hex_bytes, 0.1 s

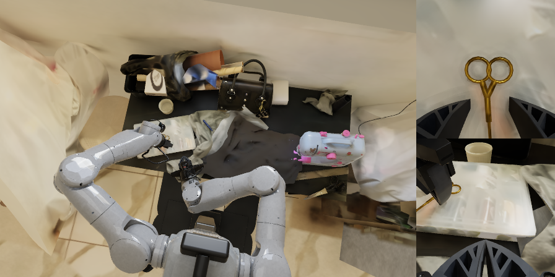R -118 1165 179, -24 58 78, 96 0 29, 0. L -235 1195 265, 4 100 9, 94 0 -34, 49. Camera 1248, 0 97 24, 100 0 0

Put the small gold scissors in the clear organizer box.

800800800800800800FFF800800800800800800906
